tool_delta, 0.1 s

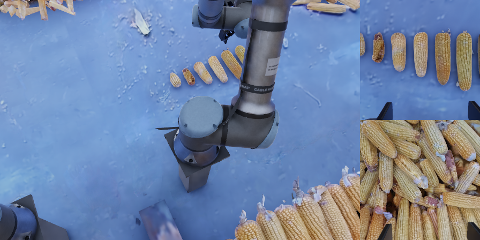R -385 567 -236, 20 89 -42, -90 -1 -45, 87. L 229 1064 915, -1 99 14, 90 -5 43, 88. Camera 1410, 0 90 44, 100 0 0

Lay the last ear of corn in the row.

R500500500500500500501 L499501499500500500499
